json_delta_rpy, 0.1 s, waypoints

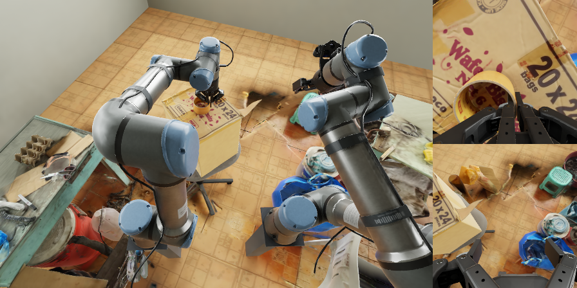R 383 -332 550, 48 1 -88, 2 -100 0, 87. L 516 22 332, 0 0 -100, -1 -100 0, 5. Camera -197 31 1132, 52 -4 -85, -3 -100 3

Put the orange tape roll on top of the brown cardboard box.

{"left": {"position": {"x": -0.8, "y": -0.2, "z": -2.7}, "rotation": {"roll": -0.5, "pitch": -0.1, "yaw": 0.0}, "grip": 0.00}}
